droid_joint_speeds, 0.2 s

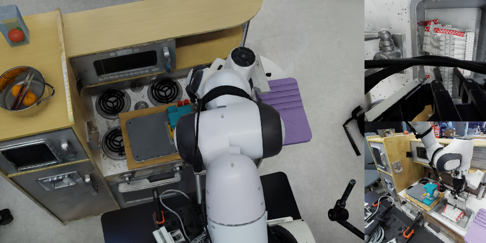R joints -1 49 -13 -103 27 157 -126, 642 -163 125, 13 -1 -99, -99 -5 -13, 17. Camera -21 131 1462, 41 -8 -91, -19 -98 0

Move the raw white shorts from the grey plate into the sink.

[-0.02, 0.24, 0.01, 0.05, -0.01, -0.01, 0.01, 1.00]
